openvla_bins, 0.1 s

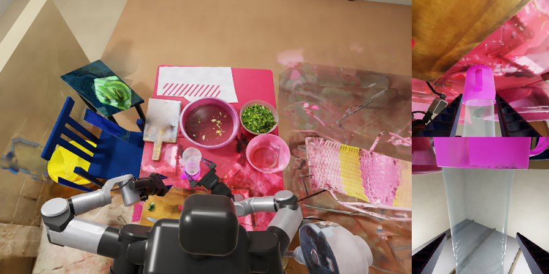R -66 144 1193, -71 -64 29, -71 64 -31, 102. L -195 234 1212, 41 9 91, -57 -75 33, 48. Camera 1331, 1 -43 -90

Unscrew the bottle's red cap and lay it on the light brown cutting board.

135 134 124 128 128 128 255 128 128 128 128 128 128 118
